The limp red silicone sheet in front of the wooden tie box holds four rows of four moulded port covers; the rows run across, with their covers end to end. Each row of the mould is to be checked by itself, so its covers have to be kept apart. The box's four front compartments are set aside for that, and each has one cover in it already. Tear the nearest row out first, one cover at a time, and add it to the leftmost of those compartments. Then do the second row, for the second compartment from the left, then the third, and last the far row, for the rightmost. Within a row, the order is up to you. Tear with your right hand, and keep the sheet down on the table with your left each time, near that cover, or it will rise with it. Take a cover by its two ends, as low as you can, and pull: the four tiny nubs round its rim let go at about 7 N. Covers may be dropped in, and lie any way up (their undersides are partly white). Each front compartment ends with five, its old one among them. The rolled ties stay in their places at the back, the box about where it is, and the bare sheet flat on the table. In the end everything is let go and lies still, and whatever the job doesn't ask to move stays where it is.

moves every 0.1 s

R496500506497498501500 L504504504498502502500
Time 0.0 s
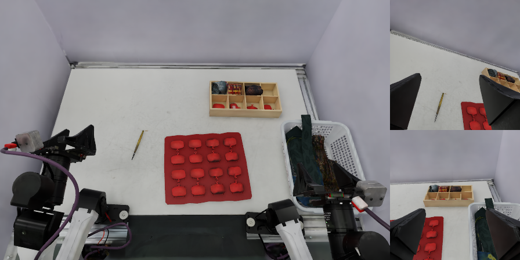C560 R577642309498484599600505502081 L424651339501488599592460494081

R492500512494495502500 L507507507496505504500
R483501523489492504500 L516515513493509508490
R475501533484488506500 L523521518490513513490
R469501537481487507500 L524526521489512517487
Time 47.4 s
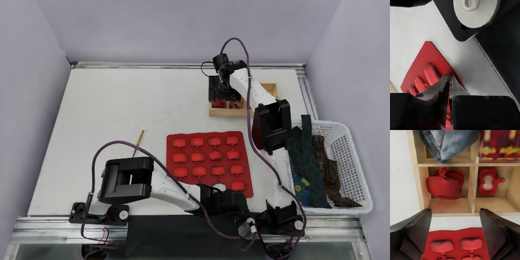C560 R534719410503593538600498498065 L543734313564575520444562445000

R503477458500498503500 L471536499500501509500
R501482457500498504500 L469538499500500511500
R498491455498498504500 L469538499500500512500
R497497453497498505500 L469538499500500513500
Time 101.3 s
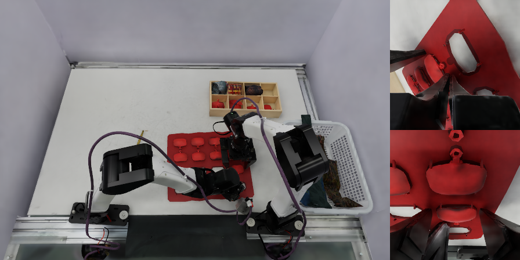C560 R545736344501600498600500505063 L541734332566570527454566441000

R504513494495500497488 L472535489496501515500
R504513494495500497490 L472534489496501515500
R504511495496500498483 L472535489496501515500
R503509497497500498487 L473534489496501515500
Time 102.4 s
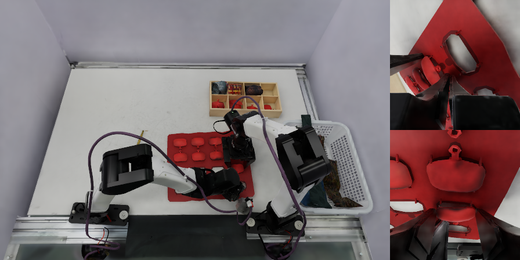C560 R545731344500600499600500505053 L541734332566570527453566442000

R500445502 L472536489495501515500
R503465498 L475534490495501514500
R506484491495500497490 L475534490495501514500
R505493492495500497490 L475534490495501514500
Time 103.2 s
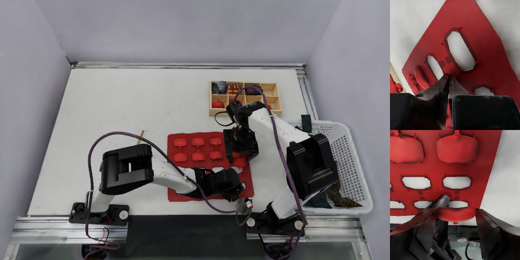C560 R545720344500600500600500505053 L541734331566570527453566442000

R501497501 L475534490495501514500
L475534490495501514500
L475534490495501514500
L475534490495501514500
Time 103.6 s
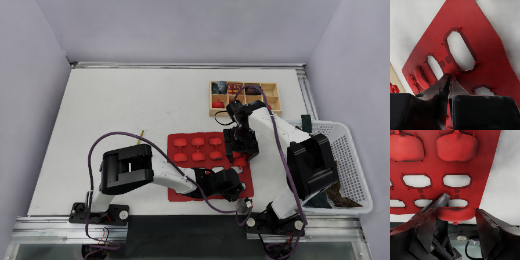C560 R545719344500600499600500505053 L541734331566570527453566442000

L475534490495501514500
R500501502 L475534490495501514500
R500501502 L475534490495501514500
L475534490495501514500
L475534490495501514500
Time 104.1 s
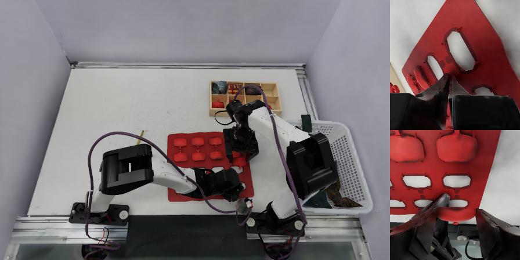C560 R545719344500600499600500505053 L541734331566570527453566442000

L475534490495501514500
L475534490495501514500
R501499506 L475534490495501514500
R501498512502500500490 L475534490495501514500
R502495526504501500490 L481526493495501514500
R503493536506501500490 L487518495495501514500
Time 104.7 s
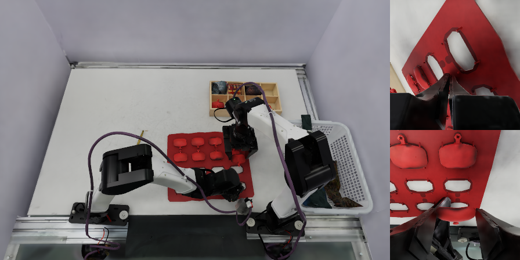C560 R544719349500600502600500504053 L541734331565571527452566442000

R504493536506501500490 L489514496495501514500
R505493536507500500490 L495503498496501512500
R505493536508499500490 L500492501496501509500
R505492542508499500490 L502482501497500506500
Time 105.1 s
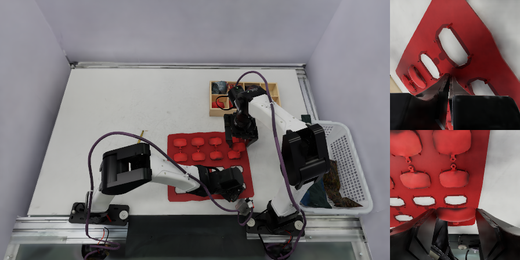C560 R545716360500600508600500502053 L539734330557579524444558440000

R505493546509500500490 L505473502
R505494548509500500490 L506474502
R505496547509500500490 L507475503
R504496548509499500490 L509475503501499495500
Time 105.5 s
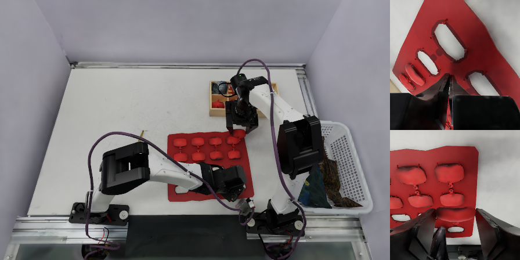C560 R547714374500599515600500500053 L537733330551583522440553440000

R504497549510499500490 L512475504501499493500
R504499550510499500490 L514474504501499492500
R504500550511500500490 L515475504501499492500
R504500551510500500490 L515475504501499492500
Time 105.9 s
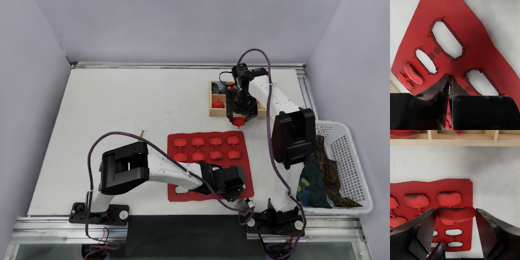C560 R548714386501598521600499499053 L536733329550584522440552440000

R504500551510500500490 L515475504501499492500
R504500552509500501490 L514477504501499492500
R504501551509499500490 L509484503501500494500
R504501549508499500490 L499493504501499497500
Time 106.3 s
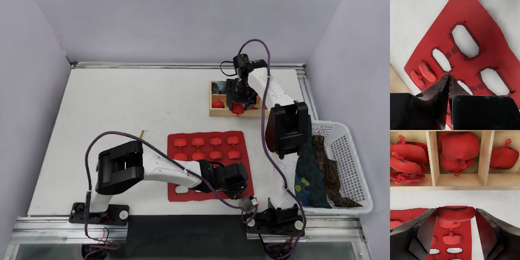C560 R549715402501596529600500498053 L540726330555580523443556440000

R504501546506499500490 L490500505500498498500
R504500538505499500490 L476504508500497499500
R505500530503499500490 L463507510499495500500
R505500517501499499514 L454510512499494501500
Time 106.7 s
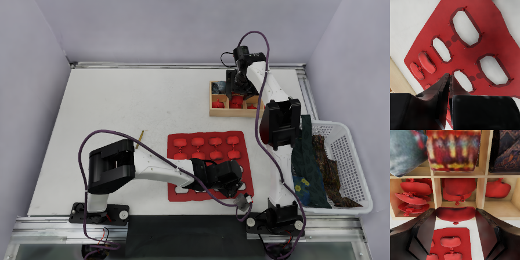C560 R549716414500594534600501497053 L535725331557579524446558439000

R504499510501499499513 L452510513499494501500
R503499504500498499512 L452510512499494500500
R504499501 L452511512499494500500
R503499502 L452511511498494500500
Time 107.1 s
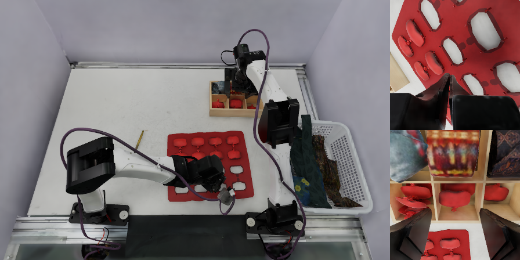C560 R549716416501594534600500498065 L520724336556579527451557435000

R503500502 L452512511498494501500
R502498501 L452512510498494501500
R500497499 L451513510498495501500
R494493490 L451514509498495502500
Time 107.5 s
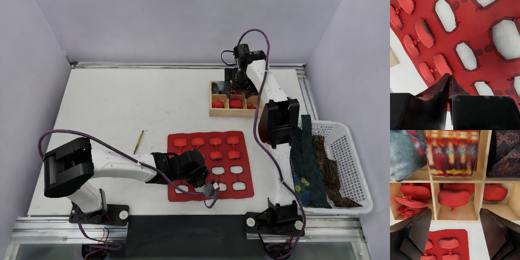C560 R550716416501594534600500498065 L506724340555578530457557431000

R487489480500500500500 L450514509498495502500
R481488469498500500500 L454515508499496502500
R474481465499499501500 L455516506499497503500
R467479464500499502500 L465521504499499504500
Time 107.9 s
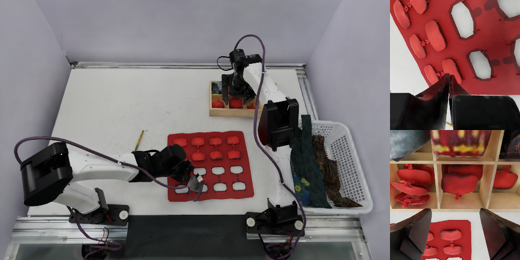C560 R546717408502596528600498500065 L493724343554577534463558427000

R467482462499500503500 L474525501499501504500
R468489462498501502500 L483530499499502505500
R469494462497502502500 L489532497499503504500
R467497463497502502500 L493529498499502504500
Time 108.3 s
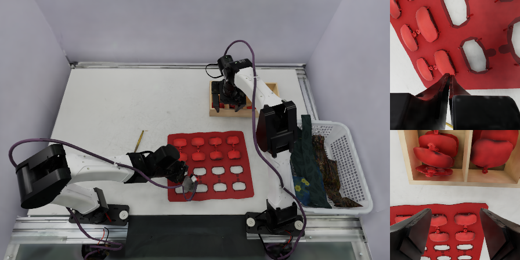C560 R537716399500597525600499503065 L489727344554577534464557426000

R466498464497502502500 L494529498499502504500
R466498466497502502500 L492528498499502504500
R465498467497502502500 L491528497499502504500
R466499466496503502500 L487527495499502504500
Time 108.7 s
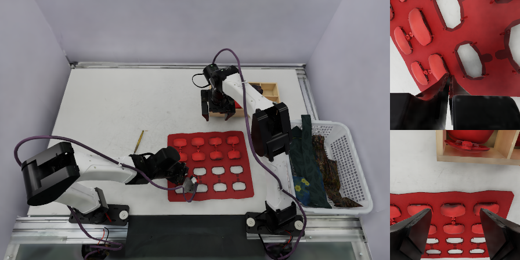C560 R525719389500598520600499504065 L489731344554577533464557426000

R466500465496503502500 L485526494499502504500
R466502463495502502500 L482525492499502505500
R466503463494502502500 L482523491500501505500
R466504462494502502500 L482521491500501504500
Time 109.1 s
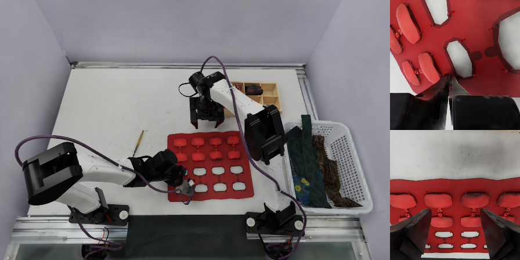C560 R516720382500599517600500505065 L487734343554577533463557426000

R466507462493502502500 L481521490500501504500
R466510461492502501500 L478522490499501505500
R466513461491502501500 L476524488499501507500
R467518461490502500500 L476525488498501508500
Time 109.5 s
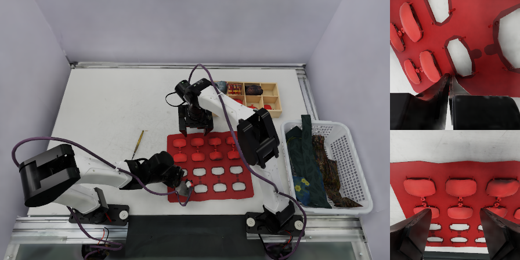C560 R505721373498599513600501507065 L486734343557574534466560428000

R468518464490503500500 L476526488497501509500
R476512473492503501500 L477526489497501510500
R479509478494503501500 L477526489497501510500
R482507481496503502500 L478526489497501510500
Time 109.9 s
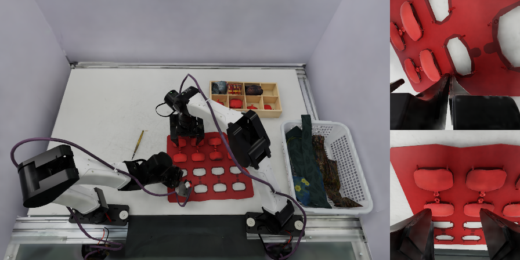C560 R497727365499600506600501507065 L486734342558573535467561428000

R482508482496503501500 L478526489496501510500
R485506485497502501500 L478526490496501511500
R487507486497502501500 L478526489496501511500
R489506488497502501500 L478525489496501511500
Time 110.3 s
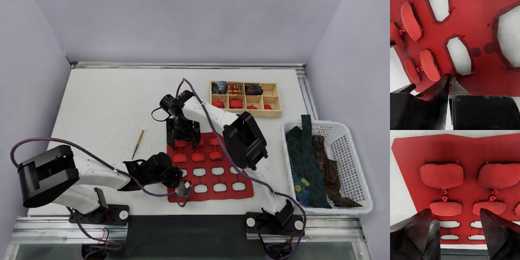C560 R494729362499600505600501506065 L486734342559573535467562429000

R490504490497502502500 L478525490496501511500
R490506489497501501500 L478525490496500511500
R489506489498501502500 L478524490495500511500
R489505490 L478525489495500511500
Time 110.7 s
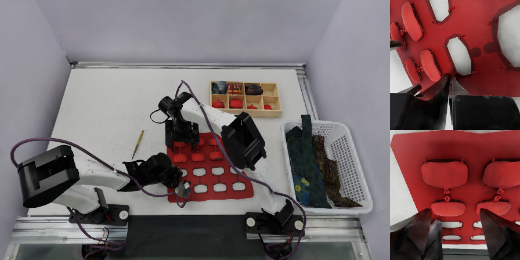C560 R492730360499600504600500506065 L486734342559572536467562429000

R488506490 L478525489495500511500
R489507490498501501500 L478525489495500511500
R491507490497501501500 L478525489495500512500
R493507491497501501500 L478525489495500512500
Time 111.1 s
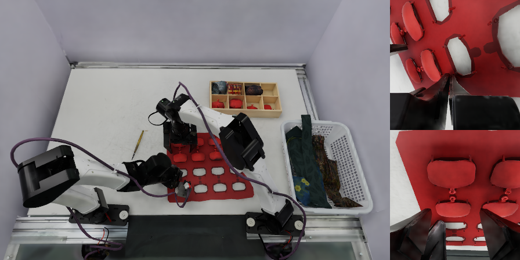C560 R491731359499600503600501506065 L486734342560572536467563429000

R494504493498501501500 L478525489495500512500
R494501494 L478525489495500512500
R494500494 L478525489495500512500
R494501494 L478525489495500512500
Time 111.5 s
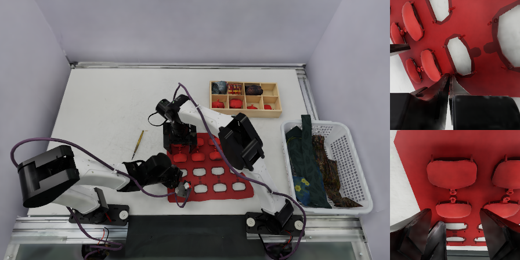C560 R490732359499600503600501506065 L486734342560572536467563430000

R495501495 L478525489494500511500
R496501497 L478525489494500511500
R499501498 L479523490495500511500
L480523490495500511500
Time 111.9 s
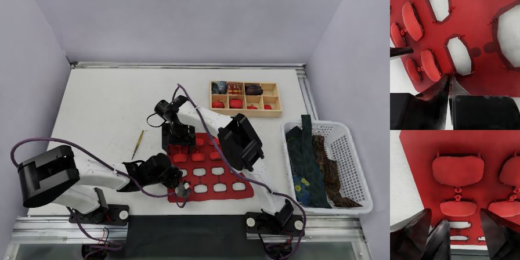C560 R489732358498600502600502505065 L486734342560572536467563430000

L480523490495500511500
L480522490495500511500
L480521490495500510500
L480521490495499510500
L480522490494499511500
L479523490494499511500
L480523490494500511500
L480522490494500510500
L480522490494500510500
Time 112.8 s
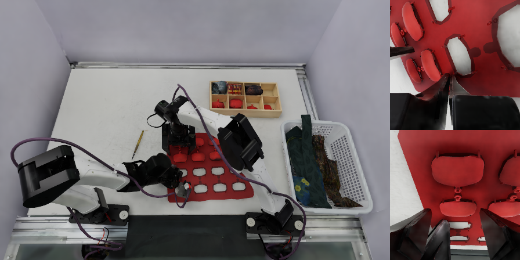C560 R489732358498600502600502505065 L486734342560572536467563430000

L480522490494500510500
L480523489494500511500
R501505498499499499500 L480523489494500511500
R502510495498499498500 L480523489494500511500
R503517494497499496500 L480522490494499510500
R504522493496499495500 L480522490494499510500
R505527493495499494500 L480522490494499510500
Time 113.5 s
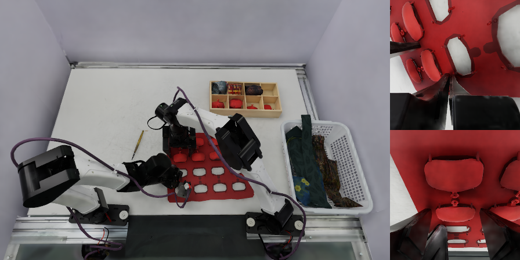C560 R490735356501600499600499505065 L486734342560572536467563430000

R506528493495499494500 L480522490494499510500
R505524494496499495494 L480522490494500511500
R505524494496499495494 L480522490494499510500
R505523494496499495487 L480523490494499511500
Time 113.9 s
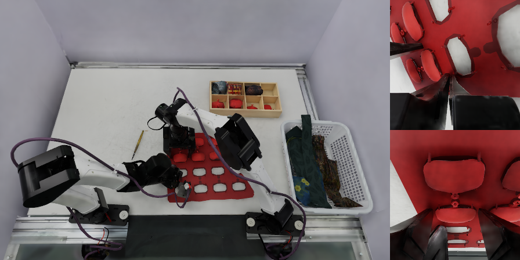C560 R490736356501600498600500505059 L486734342560572536467563430000

R506523494496499495491 L480523490494499511500
R505520495497499495484 L480522490494499510500
R504517497498499496488 L480521490495499510500
R503511498499499497488 L480521490494500510500
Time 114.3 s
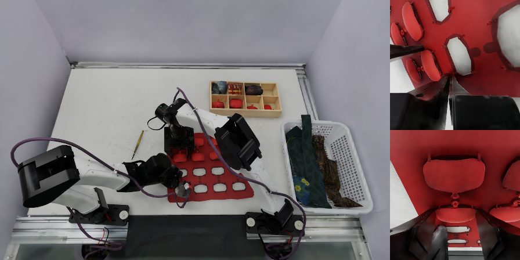C560 R490736356501600498600500505053 L486734342560572536467563430000

R501506499500499498488 L480522490494499510500
R501502499500499499490 L480522490494499510500
R500497500501499500490 L480523489494500511500
R500490500 L479523490494500511500
R500482500 L479523490494499510500
R500469500 L480522490494499510500
R499456501 L480523490494500510500
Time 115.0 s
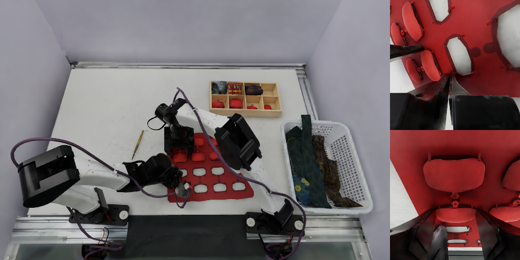C560 R490735356501600498600499505053 L486734343560571537467564430000

R499447501 L480523490494500511500
R498445500 L479524488493500511500
R502460497 L481522488493500510500
R505472494 L481522489493500510500
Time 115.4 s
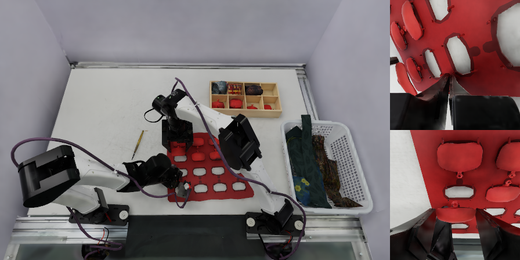C560 R489725357501600499600499505053 L486734343559571537467564431000

R504480495 L480523489493500510500
R502481497 L480523488493500510500
R499482499 L481523488493500510500
R498482500 L481523488493500510500
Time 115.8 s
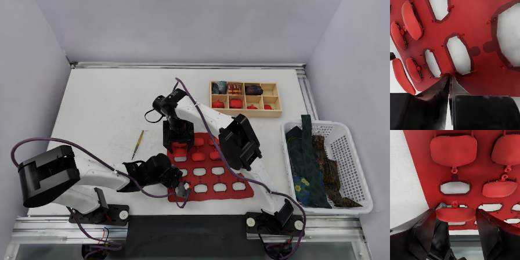C560 R490724356503600498600498505053 L486734343559571537467564431000

R498483500 L480523488493500510500
R498485500 L480523488493500510500
R499490499 L480523488493500510500
R499496500 L480523488493500510500
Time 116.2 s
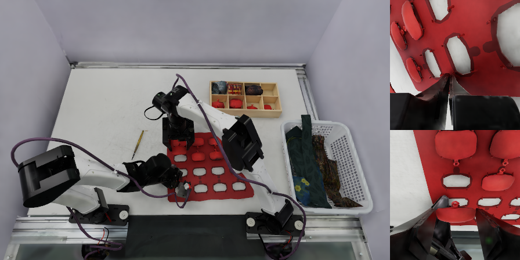C560 R490719356500600500600500506053 L486734343559571537467564431000

R499502500 L480523488493500510500
R500504500 L480523488493500510500
R500504500 L480523488493500510500
R500504500 L480523488493500510500
R500504500 L480523488493500510500
R500504500 L480523488493500510500
R500504500 L480523488493500510500
R500504500 L480523488493500510500
R500504500 L480523488493500510500
R500504500 L480523488493500510500
R501504500 L480523488493500510500
R501504499 L480523488493500510500
R501503499 L480523488493500510500
R501504500 L480524488493500510500
R501503500 L480523488493500510500
R506502503 L480523488493500510500
R510501506501501499490 L480523488493500510500
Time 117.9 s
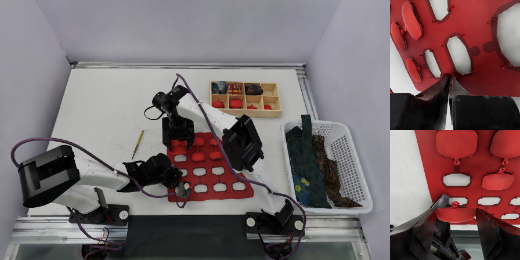C560 R490719356500600500600500506053 L486734343559571537467564431000

R522499514503501499490 L487516492493500510500
R532494523505502500490 L493508496493500510500
R534487528507502501490 L496504498493500510500
R536478535511502503490 L497493497494500509500
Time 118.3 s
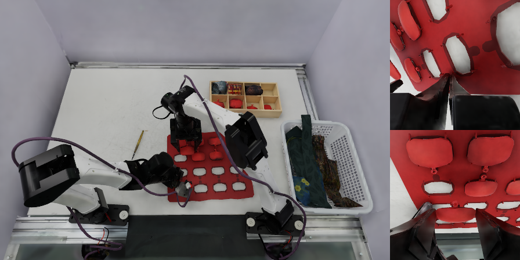C560 R497723358504600496600496506053 L486734343556574536464561429000

R535475535513501504490 L498483497495500507500
R537478533512501503490 L500472498496500504500
R538481534512500502490 L504471501
R540483536512501501490 L509473504500500497500
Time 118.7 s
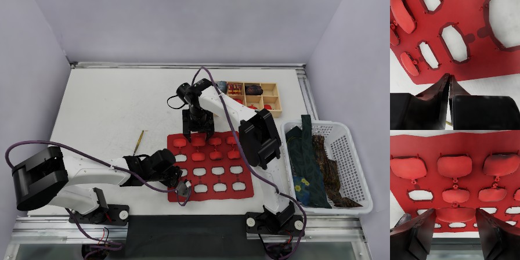C560 R509719366501600504600499503053 L483731341549581532458554427000

R541484536512500501490 L510480504500500496500
R541484535512500501490 L511484504501500495500
R541484535512500501490 L514482506502500493500
R540484535511500501490 L517480507502500492500
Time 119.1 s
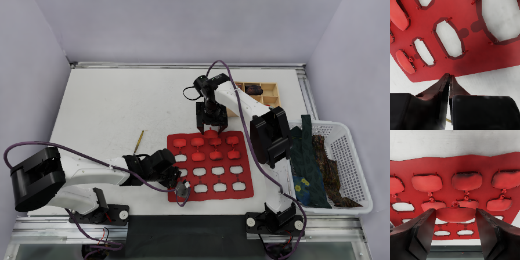C560 R522718375501600510600499502053 L481731340546584530457551426000

R541485535511500501490 L518480507503500492500
R541486535511500500490 L518480508503500492500
R541486533511500500490 L517481507503500492500
R541486534511500500490 L516486506502500494500
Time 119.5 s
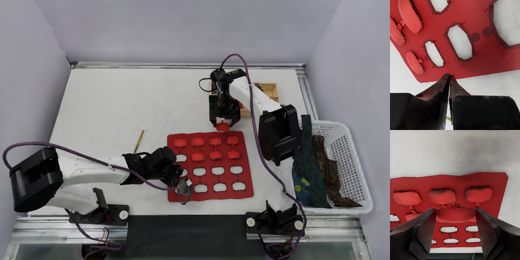C560 R534718383501599514600499500053 L484728342549581532459554426000

R541486535512500500490 L516493504501501496500
R541486535512500500490 L516498504
R540487537512500500490 L526502504501502499500
R539487538512500500490 L534505505
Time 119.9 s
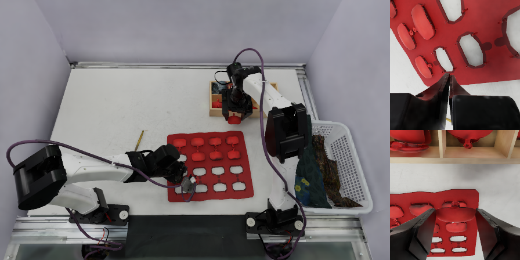C560 R546718391501598520600499499053 L489726343551580531459555427000

R537487539511500500490 L542504505501503500500
R535488543511500500490 L541505506502503499500
R534490547511499501490 L535505507503502499500
R532495547509499501490 L531507506503502499500
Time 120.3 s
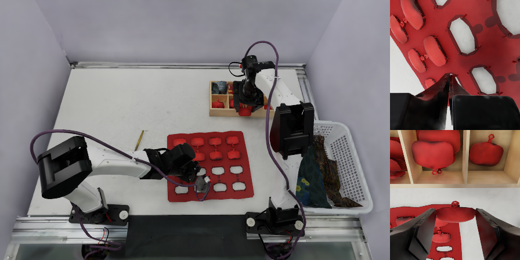C560 R557716400501596526600499498053 L501728344552580529457554428000

R531498544508499501490 L522512504
R530496544508500501490 L515515503
R524495539507500501490 L507516502
R521493535507500500490 L503516502
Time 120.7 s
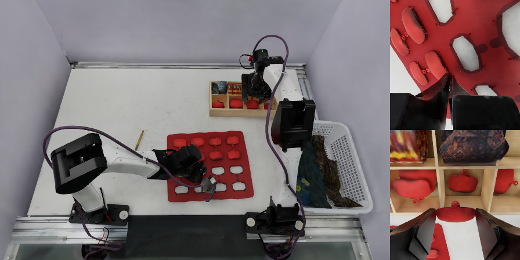C560 R566718411501595531600499498053 L505731345554579529456555429000

R514494524505499500490 L501516501
R510494514 L498518500
R506494509502500501514 L494520498
R506493507502501501513 L490522496501499503500
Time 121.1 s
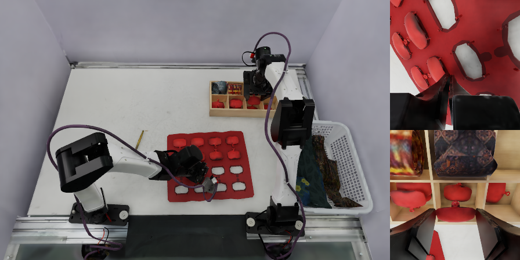C560 R567718415501595532600499499059 L507733345555578529458557429000

R506493507502501501511 L486522494501499504500
R506494506 L484521493501499503500
R506493507 L482520492501499503500
R505494507 L479521491500499504500
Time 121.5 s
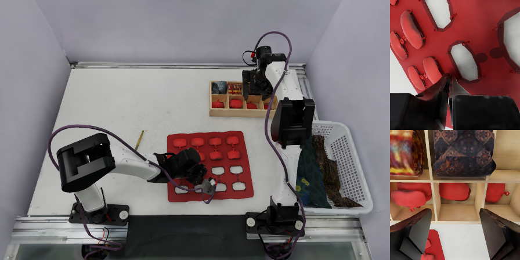C560 R568717415501595533600500499065 L507734345557576531459559430000

R501491501 L476523489499500506500
R496489492 L473526488498500507500
R486489479499500500500 L471527486498500508500
R479487467498500500500 L469529485497500509500
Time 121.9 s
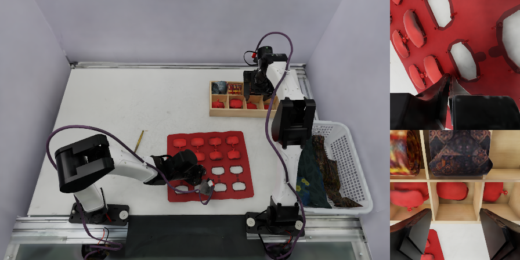C560 R569718414501595532600500498065 L506734345560573532462562431000

R472483460498499500500 L469530485497500511500
R467480461500499501500 L469531486496500512500
R466483464500500501500 L469531486496500512500
R468490465499501500500 L470531486496500513500
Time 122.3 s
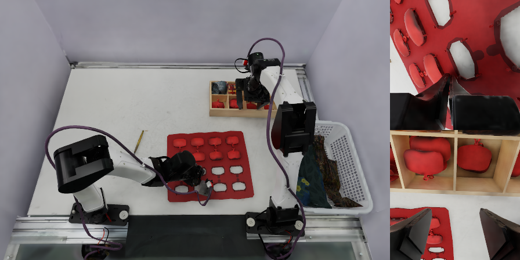C560 R559715401499597525600500503065 L505734345562571533463564432000

R467496467498502500500 L470531486495500513500
R466499467498502500500 L470531486495500514500
R466499468498502500500 L470531486495500514500
R466499469498502500500 L471529487495500513500
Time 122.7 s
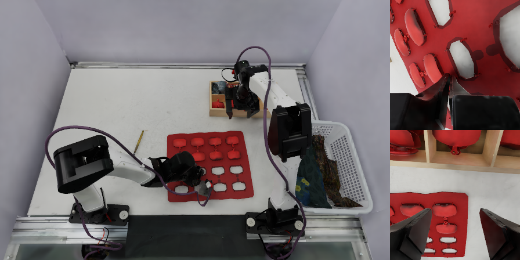C560 R548718391498598519600501505065 L505734344562571534464564433000

R466499471499502500500 L471529487495500513500
R465500470498503500500 L471529487495500513500
R465502469498503500500 L472530487495500513500
R465501469498503500500 L472529488495500514500
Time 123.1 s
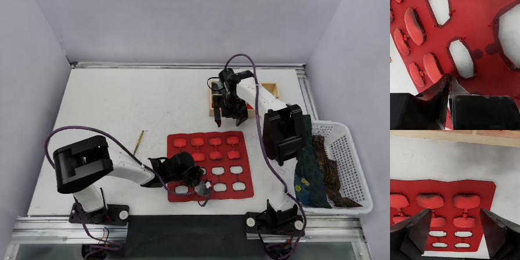C560 R536721383497599514600502507065 L505734344562570534464565433000

R466502468498503499500 L472529487495500514500
R466502469498503500500 L472529487495500514500
R466502468497503500500 L472529488495500514500
R467504467497503500500 L473529488494500513500
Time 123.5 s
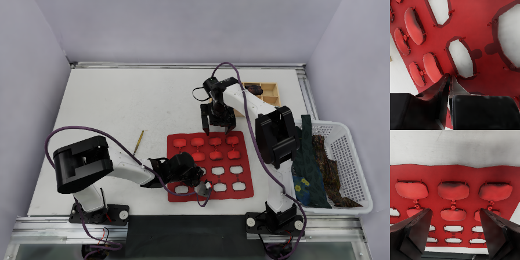C560 R525723375497599511600502508065 L505734344562570535464565433000

R467507467496503500500 L473529488494500513500
R469510466494502499500 L473529488494500513500
R478509474495503499500 L473529488494500513500
R483512477495503499500 L473529488494500513500
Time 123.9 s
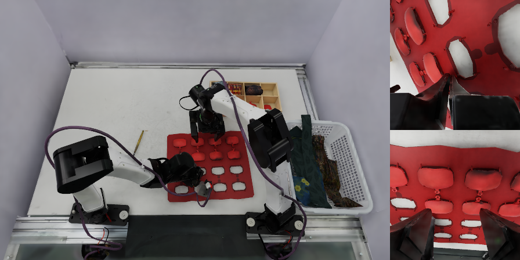C560 R515724368496600508599503510065 L505734344562570535464565433000

R487514479495503499500 L473529488494500513500
R487515479495503498500 L473529488494500513500
R490514482496502498500 L473529488494500513500
R491514484497502498500 L473529488494500514500
